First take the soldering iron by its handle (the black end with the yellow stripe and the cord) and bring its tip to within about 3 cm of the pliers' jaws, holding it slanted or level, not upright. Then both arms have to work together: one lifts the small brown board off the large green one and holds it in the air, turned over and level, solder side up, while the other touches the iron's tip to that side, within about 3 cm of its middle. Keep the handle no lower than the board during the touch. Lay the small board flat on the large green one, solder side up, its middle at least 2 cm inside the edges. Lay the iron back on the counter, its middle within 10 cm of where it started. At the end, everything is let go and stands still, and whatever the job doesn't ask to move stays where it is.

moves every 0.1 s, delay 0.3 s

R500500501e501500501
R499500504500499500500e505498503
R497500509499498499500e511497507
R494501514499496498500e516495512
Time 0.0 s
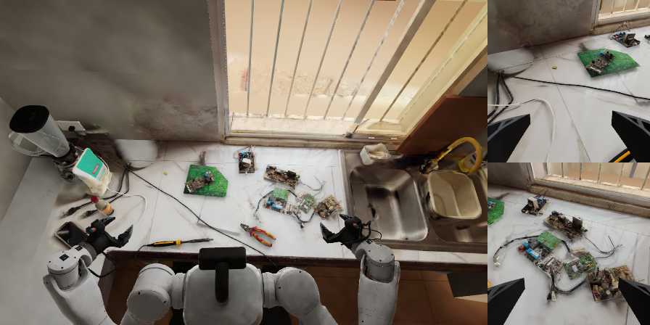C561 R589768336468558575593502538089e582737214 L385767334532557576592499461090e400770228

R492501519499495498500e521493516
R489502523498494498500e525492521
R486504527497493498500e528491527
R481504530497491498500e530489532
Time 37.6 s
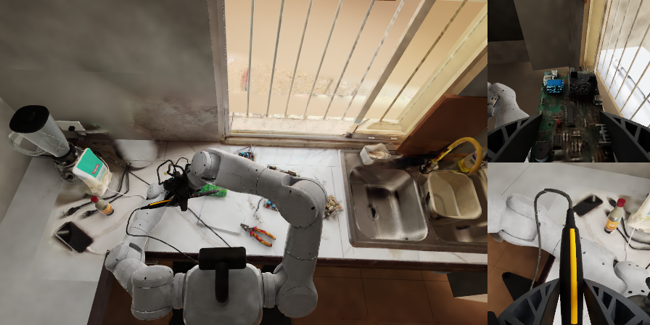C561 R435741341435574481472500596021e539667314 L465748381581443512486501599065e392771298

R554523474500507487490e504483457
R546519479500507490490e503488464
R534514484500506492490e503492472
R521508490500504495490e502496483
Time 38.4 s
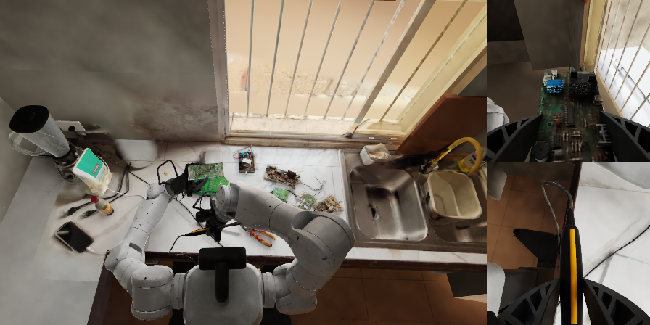C561 R469757323460591490487506599021e543653286 L465748381581443512486501599065e392771298

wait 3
R500503503e500501503
R497509507e497503513
R491519513501499500490e494507526
R485528517502498501490e491512538
R480537518e489518547
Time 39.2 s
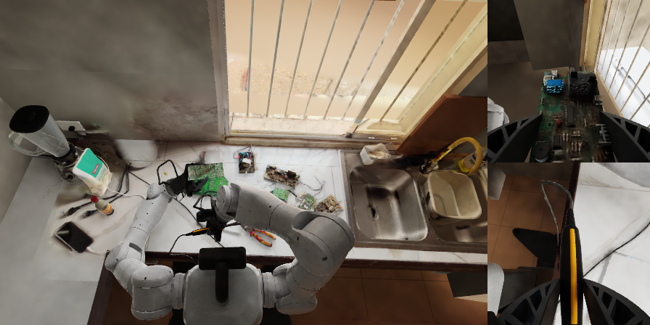C561 R470758324460591490488505599021e542654287 L465748381581443512486501599065e392771298

R475544516501499502490e487526553
R469549513501499504490e485534556
R465552508500499505490e484541555
R461554503499499506490e483548553
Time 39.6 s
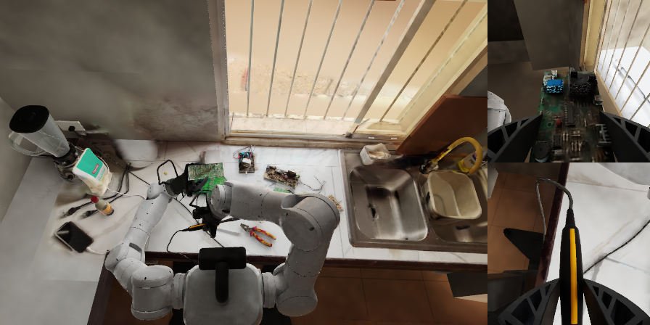C561 R463770331459591493487502599021e538660302 L465748381581443512486501599065e392771298

R459553497499500507490e483553547
R459549491499501508490e484555540
R460544486499502508490e485554531
R464537485499502507490e487550524
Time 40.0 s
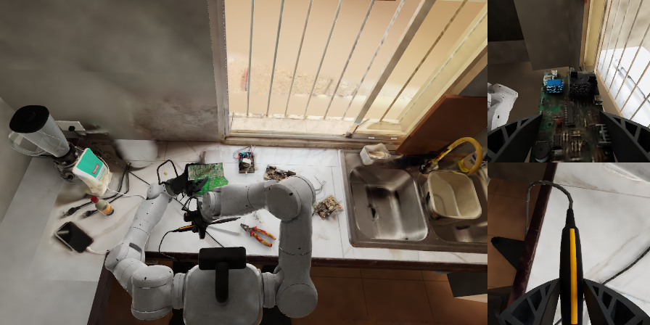C561 R449791335452588494487499599021e531676323 L465748381581443512486501599065e392771298

R469529484498502506490e489543517
R476520487498502505490e492533510
R485511491499502503490e495520505
R493504496e498508502
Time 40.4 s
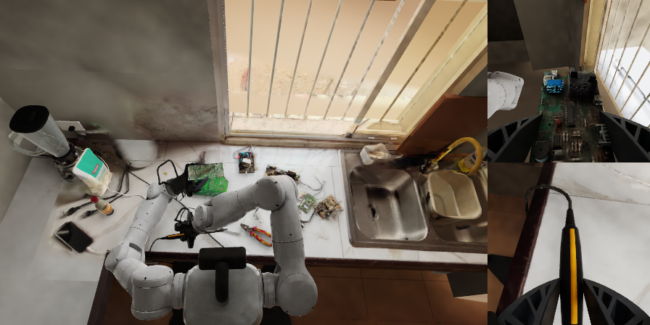C561 R434808331444582495490499599021e526696335 L465748381581443512486501599065e392771298

R497500498
hold
hold
hold
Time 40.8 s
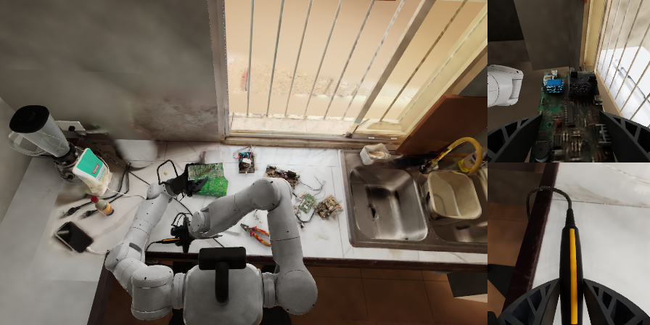C561 R429812328441580495492500600021e524704337 L465748381581443512486501599065e392771298

R499505499
R500510499
R501508499
R500507500
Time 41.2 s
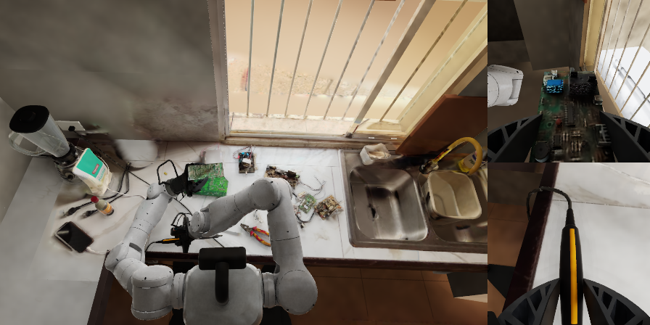C561 R429812328440580496492500600021e524704337 L465748381581443512486501599065e392771298

R499508501
R500509500
R500505500500499500524
R500502500500499500524
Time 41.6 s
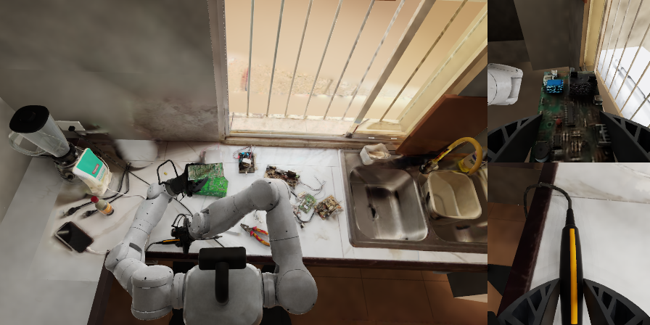C561 R429815327440580495492500600021e523706338 L465748381581443512486501599065e392771298

R500500500500500500520
hold
hold
hold
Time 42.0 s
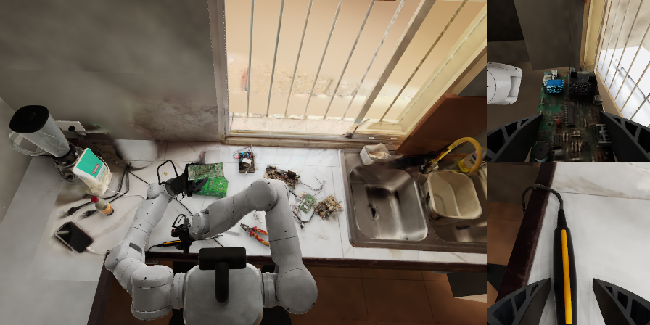C561 R429817328440580495492500600042e522708338 L465748381581443512486501599065e392771298

hold
R501496499500500500540
R500491500500500500540
R500487501500500500532
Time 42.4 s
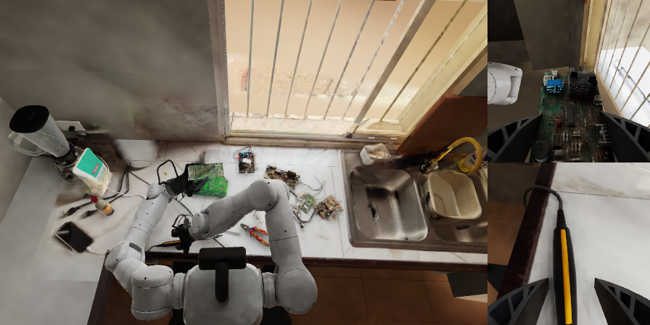C561 R429817328440580495492500600044e522707338 L465748381581443512486501599065e392771298

R500487502500500500513
R500487501
R500487501e508495500
R500491501e507498501
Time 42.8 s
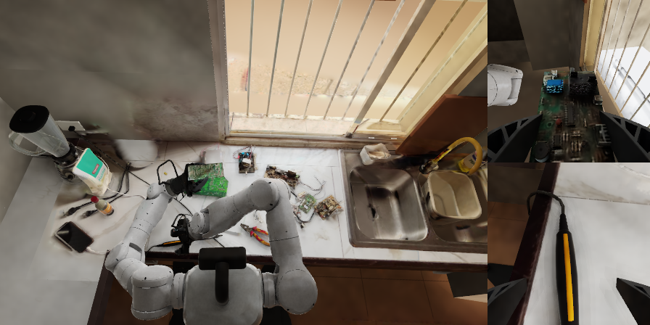C561 R429814327441580495491500600087e523705337 L465748381581443512486501599065e392771298

R500496502
hold
hold
hold
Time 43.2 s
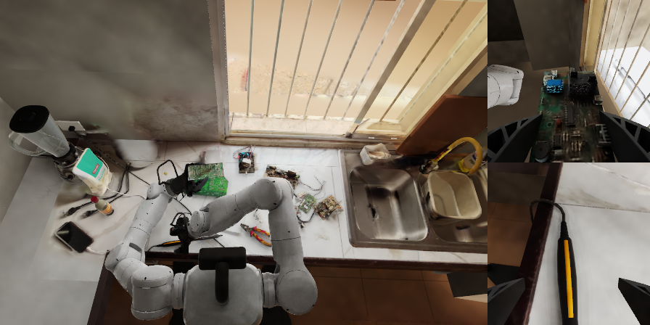C561 R429810327441580495491500600089e525703337 L465748381581443512486501599065e392771298

R502498502e502497499
R507492503499501499500e503488497
R515484506497501497500e504474492
R521475510496501496500e506463486
R525467512496502496500e507454479
R526459511496504497500e507449472
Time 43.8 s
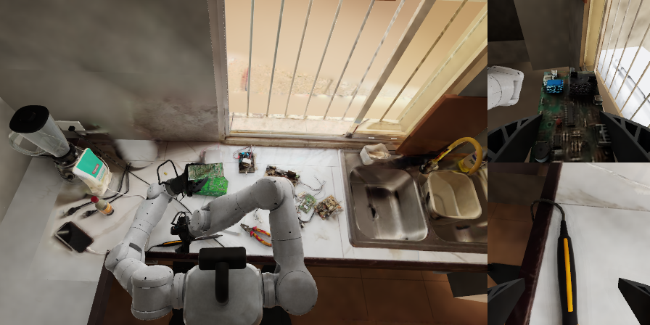C561 R431808327442581494492502600089e526700336 L465748381581443512486501599065e392771298

R525452509496505498500e508447465
R523446507496505499500e509448458
R519442504496506501500e508452453
R514441501496506504500e508457450
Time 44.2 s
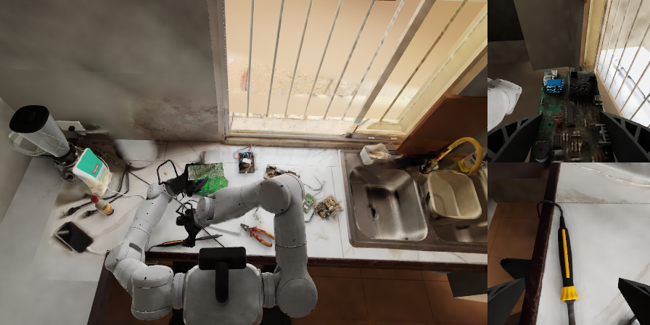C561 R441793331446583489496510599089e528682327 L465748381581443512486501599065e392771298

R510442497497506506500e508465449
R507447495498505506500e507472452
R504454494499503506500e506479458
R502465495500503505500e504486468
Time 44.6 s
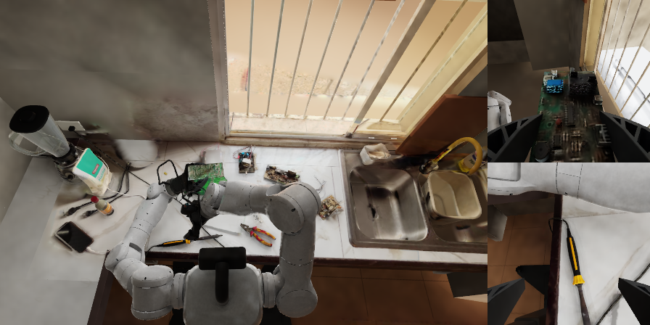C561 R447770330442580487503518598089e532664309 L465748381581443512486501599065e392771298

R501479497500502503500e503492480
R501492499e501497492
R500498501
hold
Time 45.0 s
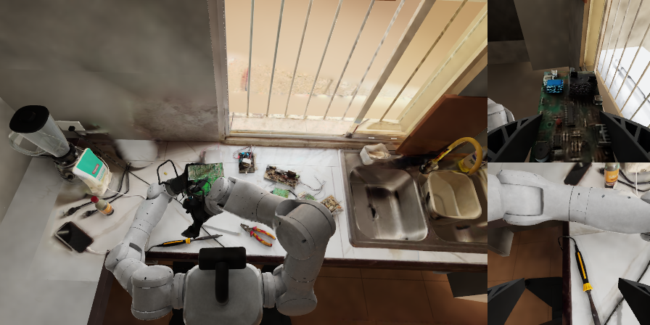C561 R448753328436576488506521598089e535656294 L465748381581443512486501599065e392771298

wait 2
R499496503501499501500e502501502
R496488511502495503500e506503509
R494478523504491506500e512507519
R497471539506490507500e518512527
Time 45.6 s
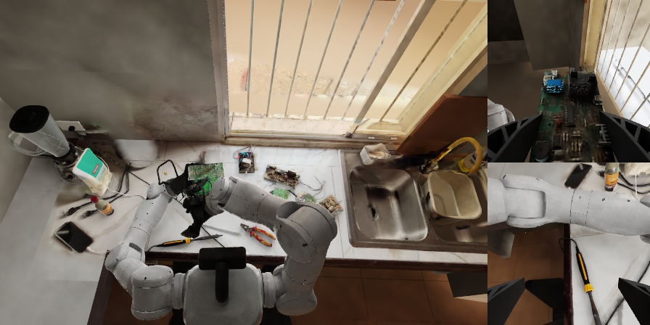C561 R448752328435575488506521598089e536655293 L465748381581443512486501599065e392771298

R506469552507490507500e522517533
R518472563508492505500e525521535
R532480571509495503500e525525534
R544490574508498500500e525527532
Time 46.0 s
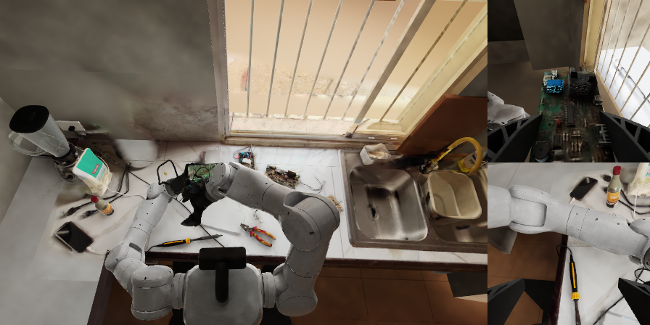C561 R448744338433572483491515598089e540659301 L465748381581443512486501599065e392771298

R553500570506501498500e522528528
R554506561505503496500e519525523
R547508546503503496500e515520517
R529506528502503498500e509513510
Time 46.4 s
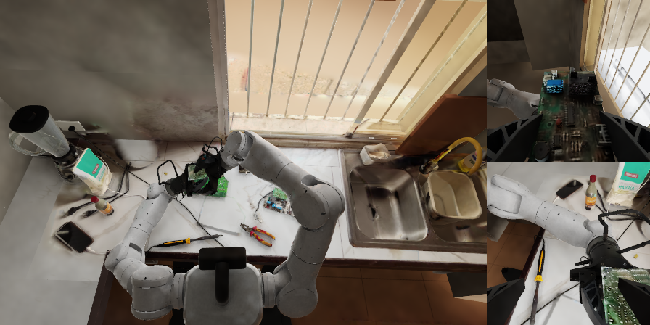C561 R461738366433573485482503598089e549668314 L465748381581443512486501599065e392771298

R512503512e504506504
R503500503
hold
hold
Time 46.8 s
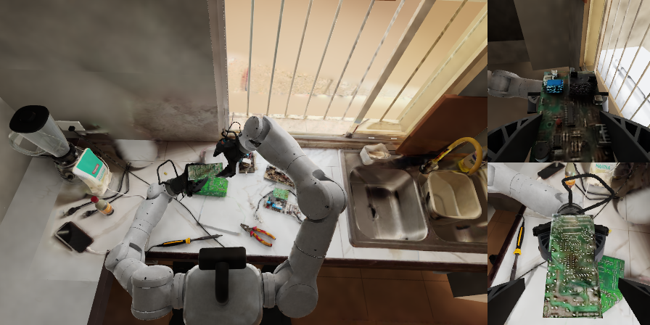C561 R476741382436576491486500599089e554675320 L465748381581443512486501599065e392771298

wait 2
R493511500e496503504
R481531499e489507510
R477539495e487509512
R487524494e492505507
R496506498
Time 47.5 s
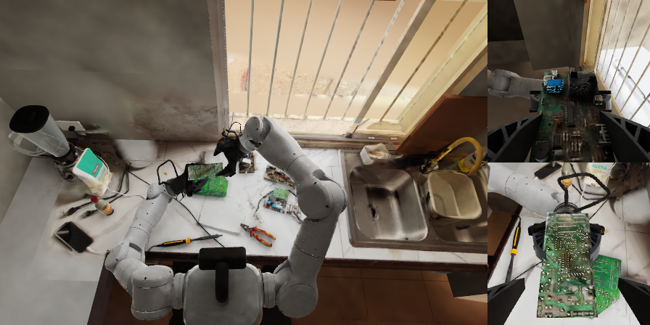C561 R474743383435576493487498599089e554676321 L465748381581443512486501599065e392771298

hold
hold
hold
R499500500500501499460
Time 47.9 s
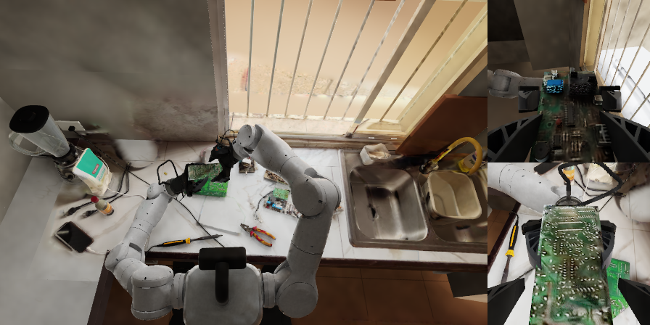C561 R470751382436576491486500599089e551678323 L465748381581443512486501599065e392771298

R500500500500501500460
R500500499500500500460
R500501500500500500460
R500500500500500500460
R500500500499500500460
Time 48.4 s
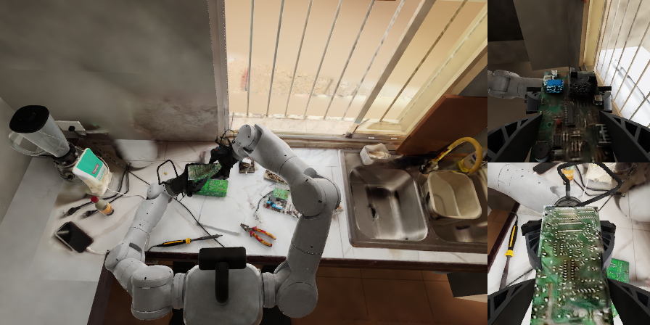C561 R470751382436577492487500599065e551677323 L465748381581443512486501599065e392771298

hold
hold
hold
hold
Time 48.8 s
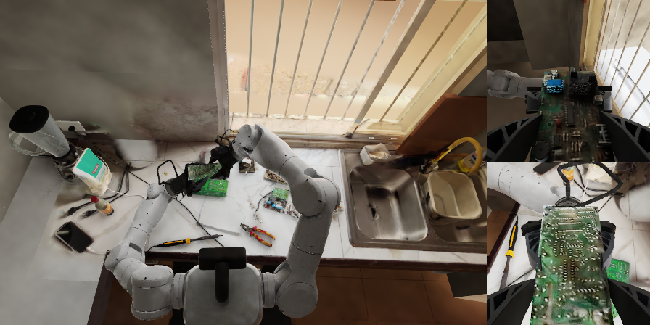C561 R470751382436576492487500599065e551678323 L465748381581443512486501599065e392771298

L500500499501500500525
L500500499501500500525
L500500500500500500521
hold
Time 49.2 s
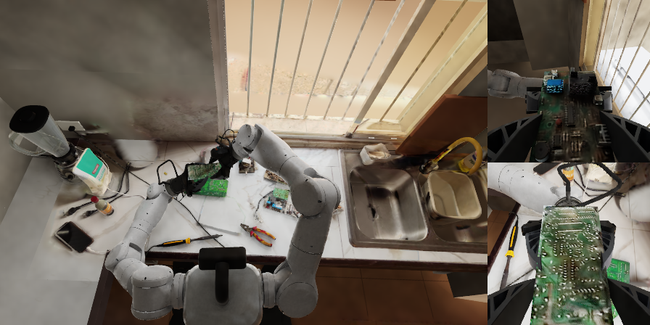C561 R470751382436576491487500599065e550678324 L465748381581443512486501599066e392771298

hold
hold
hold
hold
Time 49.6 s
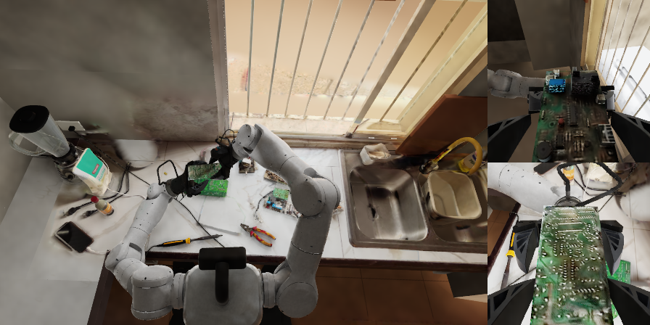C561 R470751382436577491487501599065e550678324 L465748380581443511487500599088e391771297

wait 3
L491504500499498501500e495498496
L469514499497495503500e481492485
L446523495495492507500e466482473
L437527491494490510500e459474466
L443522488495491510500e464471468
L463515490496495507500e476478479
L484507494498498504500e490490490
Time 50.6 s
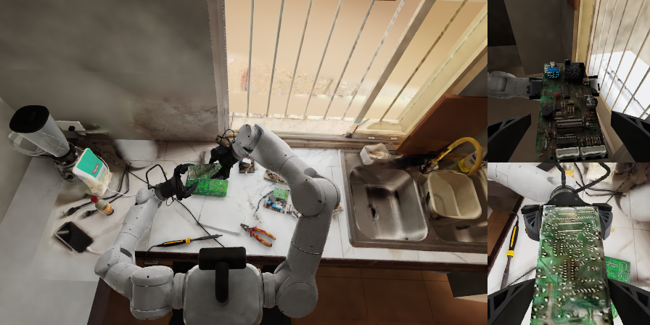C561 R470751382436576491487500599065e550678324 L451753379583448521478504597088e384767291

L497502497
hold
hold
hold
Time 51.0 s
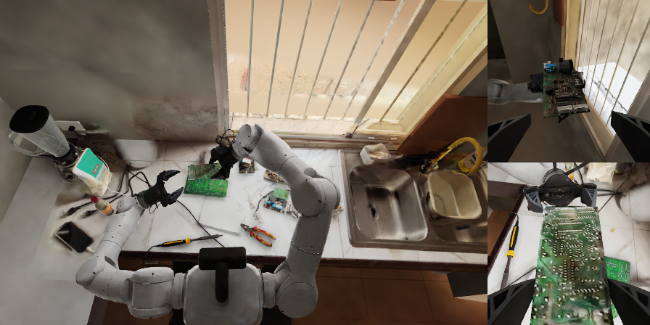C561 R470751382436576491487500599065e550678324 L438757376585456529471506595088e376760283

hold
R499506503500501500490e499503503
R496521513500503499490e497513511
R491543523500506498490e493527522
R488561529500509498490e490539528
R487574529499511498490e488549529
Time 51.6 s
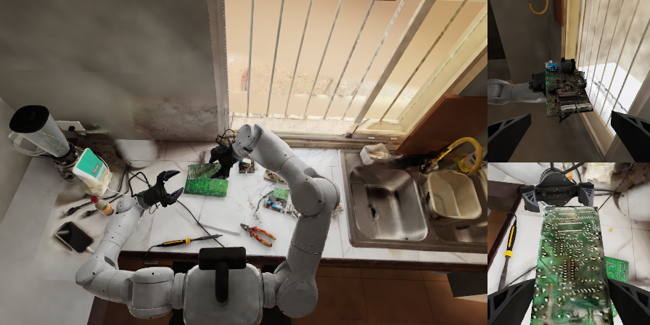C561 R469753383436577493488500599065e550680325 L438758376585456529471506596088e376760283

R488582526498512497490e487555527
R490582520498512496490e487557522
R492575513499510497490e489552516
R495560507499508498490e491542509
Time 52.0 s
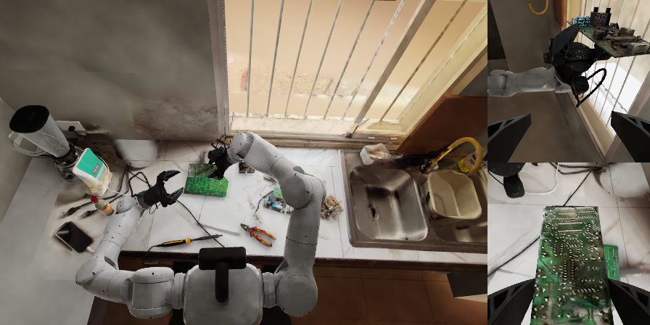C561 R465778396439579502503499600065e546695334 L438758376585456529471506596088e376760283

R498538502499505498490e494527505
R498515500e498511502
R498502500
hold
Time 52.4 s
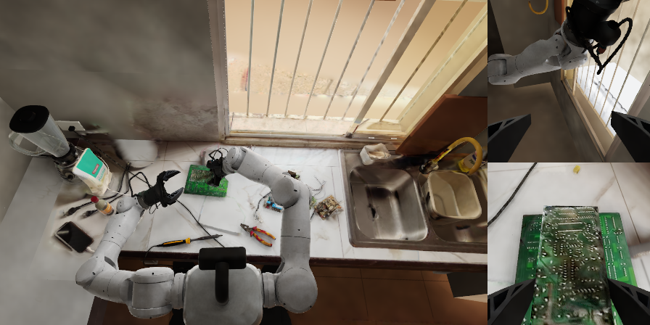C561 R463805401443582510516500599065e541713340 L438758376585456529471506596088e376760283

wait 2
R500505500
R500509500
R500508499
R500507499
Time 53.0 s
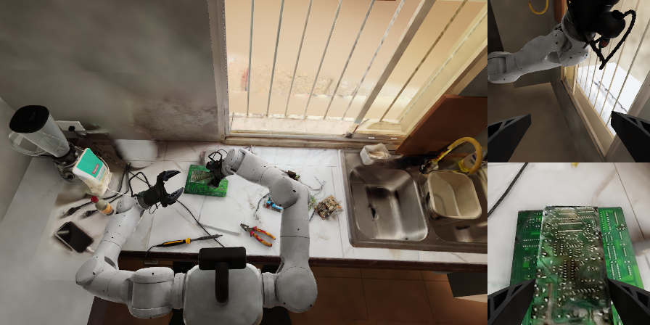C561 R462808401444582510517500599065e541716341 L438758376585456529471506596088e376760283

R500507500
R500508499
R501507500
R501506500
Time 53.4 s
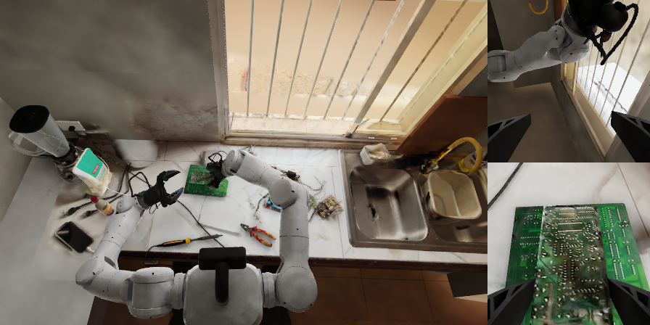C561 R462810401444582510517500599065e540717341 L438758376585456529471506596088e376760283

R501504500
R500502499500500500517
R500501499500500500517
R500501499499500500515
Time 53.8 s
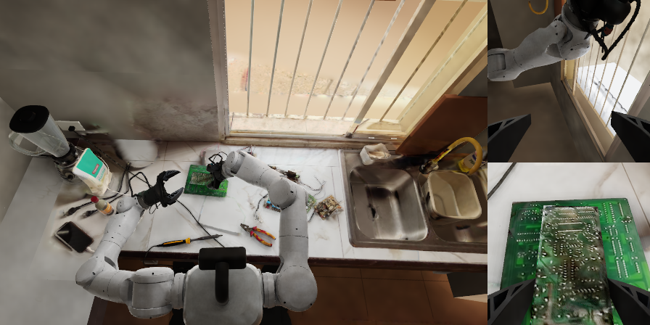C561 R462813401444582510517500598065e540719341 L438758376585456529471506596088e376760283

hold
hold
hold
hold
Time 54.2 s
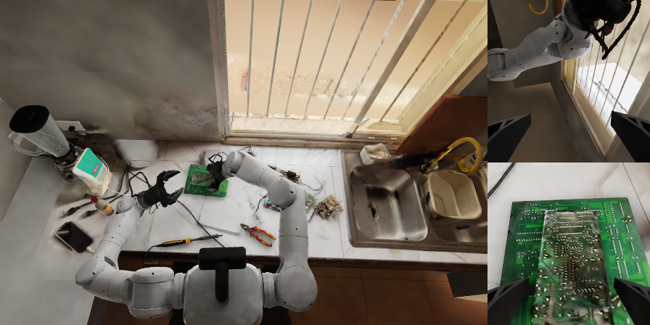C561 R462813401444582510517500598081e540719341 L438758376585456529471506596088e376760283

R500496499
R500490499
R500486501501500500508
R501486502501500500508
R502492502500500500505
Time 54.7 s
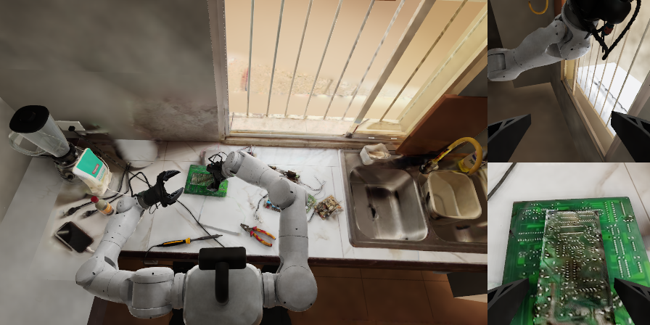C561 R462812401444582510517500599081e540719341 L438758376585456529471506596088e376760283

R502496501
R502499502
R501499502
R501499502
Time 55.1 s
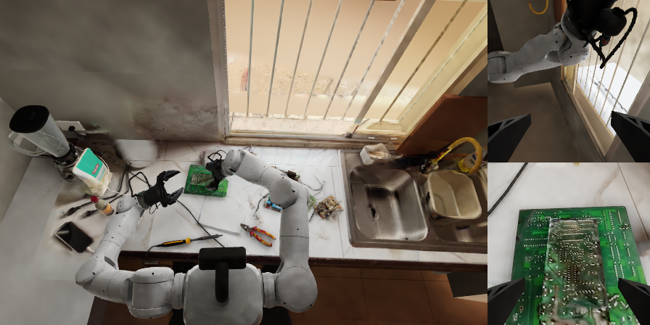C561 R462808401444582509517500599089e540716341 L438758376585456529471506596088e376760283

hold
R514489500e512490498
R541465497e536469490
R559445492e553454480
R549451490e546461478
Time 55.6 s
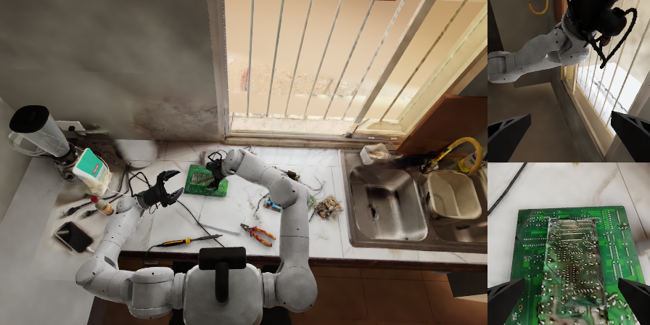C561 R463808401444582509517500599089e542714340 L438758376585456529471506596088e376760283

R521477491e522482488
R505496496
R500501499
hold
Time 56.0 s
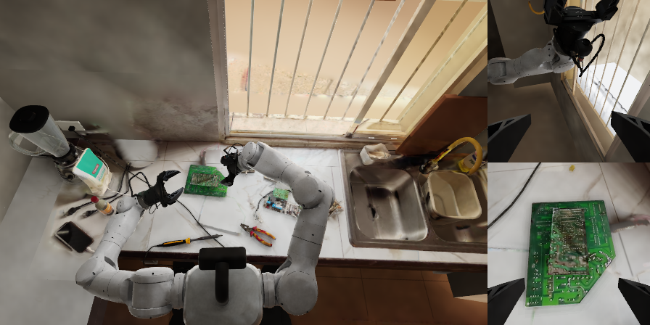C561 R480791399444582510517500598089e557702335 L438758376585456529471506596088e376760283

hold
hold
hold
hold
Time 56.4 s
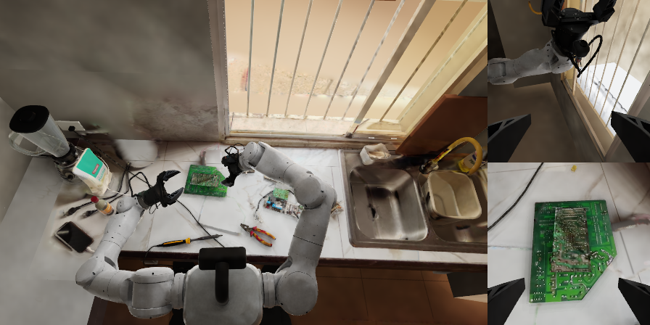C561 R481790398444582510517500599089e558701335 L438758376585456529471506596088e376760283

hold
hold
hold
hold
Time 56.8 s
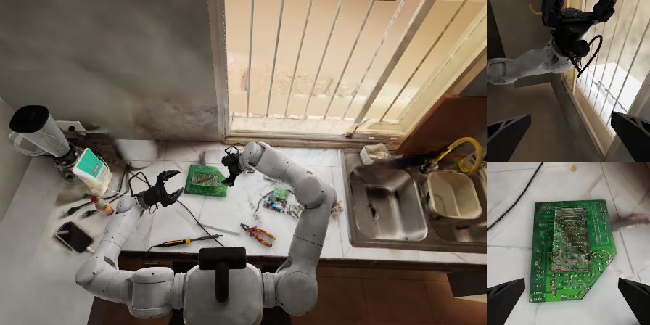C561 R481790398444582510517500599089e558701335 L438758376585456529471506596088e376760283

hold
hold
hold
hold
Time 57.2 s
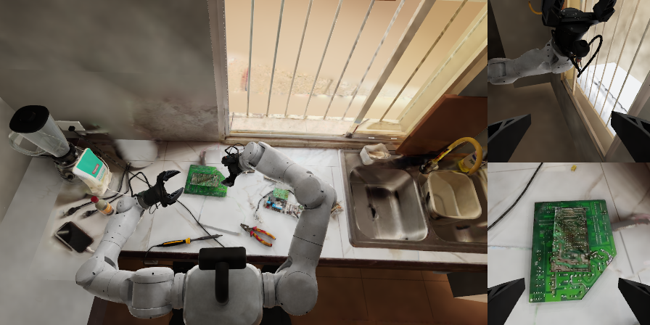C561 R481790398444582510517500599089e558701335 L438758376585456529471506596088e376760283

done
